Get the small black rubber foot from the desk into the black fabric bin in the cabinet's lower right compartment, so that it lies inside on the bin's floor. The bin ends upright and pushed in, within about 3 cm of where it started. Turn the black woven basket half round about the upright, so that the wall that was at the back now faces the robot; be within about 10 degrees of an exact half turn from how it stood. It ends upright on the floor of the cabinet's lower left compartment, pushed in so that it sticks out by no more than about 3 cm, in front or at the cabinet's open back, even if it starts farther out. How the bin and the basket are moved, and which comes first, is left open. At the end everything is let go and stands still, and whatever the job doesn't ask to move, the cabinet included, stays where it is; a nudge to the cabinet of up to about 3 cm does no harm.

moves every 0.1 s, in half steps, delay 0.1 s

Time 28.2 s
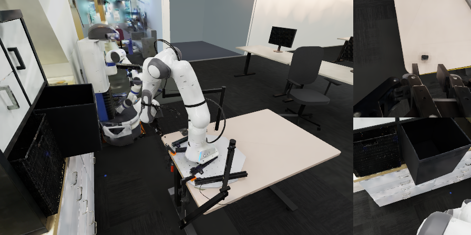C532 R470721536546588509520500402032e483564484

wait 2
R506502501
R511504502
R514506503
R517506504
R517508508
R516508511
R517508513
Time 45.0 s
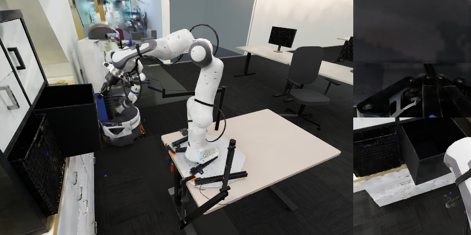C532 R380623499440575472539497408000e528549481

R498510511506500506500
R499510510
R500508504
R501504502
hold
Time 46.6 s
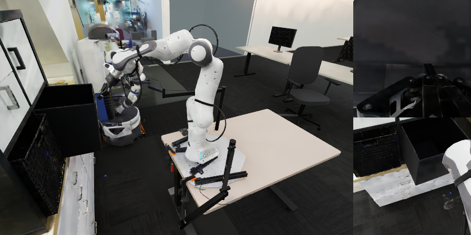C532 R379624499438574473540500408000e527549481

R416492480
R409488479
R392492471
R377498459
R358504448498504494500
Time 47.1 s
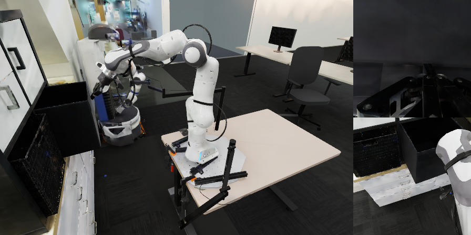C532 R368621494437573473541502409000e518550479

R343510438498504494500
R331514434498502494500
R328516434498502494500
R328518434497502492500
R329520435497502492500
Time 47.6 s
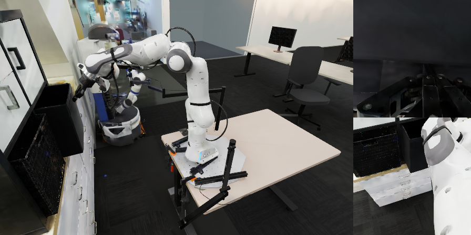C532 R345620484437573474540503408000e499555472

R345520442496502493500
R359520449497502495500
R384520462497502495500
R405518473496502493500
R422516481496502493500
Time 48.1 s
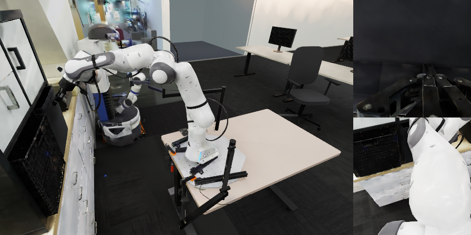C532 R324621473437573475540503408000e481565467

R432516486494502494500
R449516494496502493500
R463518497496502493500
R474518500496502493500
R481518503496502493500
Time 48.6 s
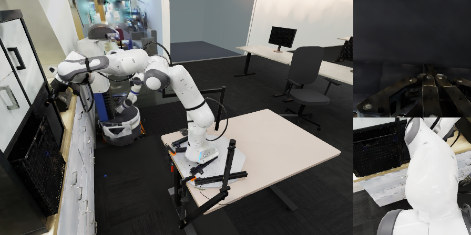C532 R316621471436573475540504408000e474571466

R485518502495502492500
R487518501495502492500
R488516503497500495500
R488510503
R491506501
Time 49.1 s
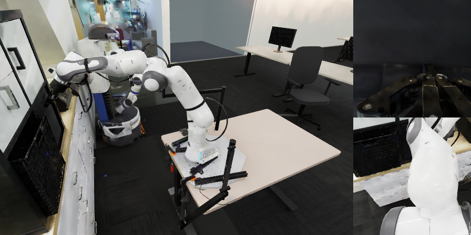C532 R315623471438574473539500408000e471573467

hold
hold
hold
R504500500
R504500500
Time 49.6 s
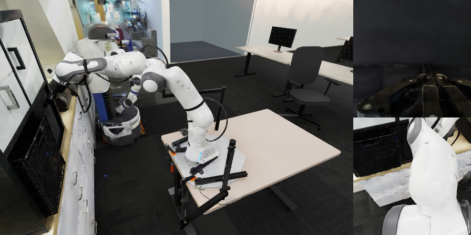C532 R313623471438574474540500408000e470575467

R504500500
R504500500
R504500500
R504500500
R504500500
R504500500
R504500500
R504500500
R504500500
R504500500
R504500500
R522496505
R537490510
R568480521
R594468528
R614454516507492500514
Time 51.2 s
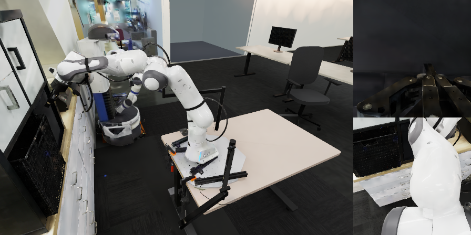C532 R317623473439575474539499408000e473572468

R627444503513484499500
R633434463526470496509
R635430433534458490500
R638426408541448486506
R637424399544442487508
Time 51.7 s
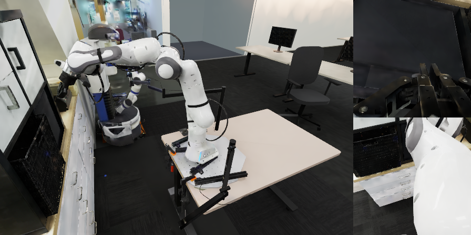C532 R337612468447581476553510415012e489560469

R624430393546440490515
R612438389545438493508
R591456379542434499511
R573470369540432503500
R550490358538430511506
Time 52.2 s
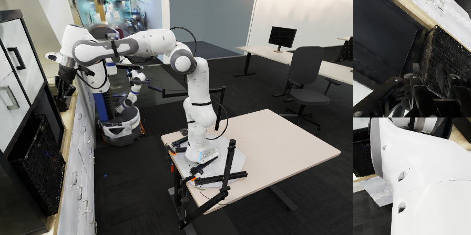C532 R358600446461591484580526447030e503554467

R531504350536428515500
R517516343532426520500
R501520341528426525500
R491520352524430527500
R485520363523436526500
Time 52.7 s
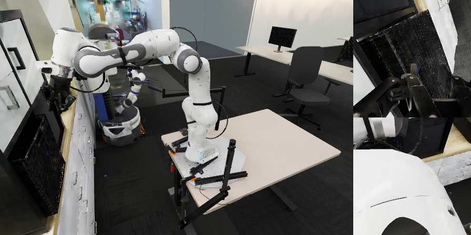C532 R365602416460591487592540493035e505553463

R481516387518446522505
R480510404515454519505
R477502430511466517500
R476496447507474515500
R474490467503484512500
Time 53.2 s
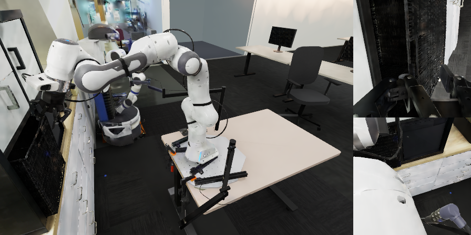C532 R367606397456589484585546525040e503554459

R474488478501490509500
R474486485498494508500
R475486487498494508500
R475486487497496507500
R475488487497496507500
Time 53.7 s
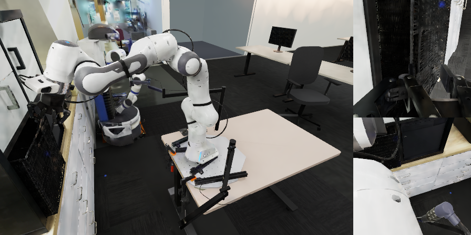C532 R366606395455588484583548530040e503555458

R479490489499496506500
R483494492
R490498495
R494500499
hold
